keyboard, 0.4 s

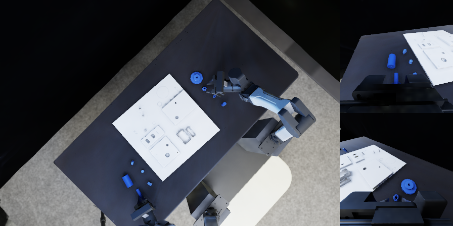R 194 1385 240, -86 51 7, 8 0 100, 37. L -137 1397 -292, -47 49 74, 84 1 54, 11. Camera 1428, 0 100 8, 100 0 0

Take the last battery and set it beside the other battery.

R> x1 L> d1 f1 x11
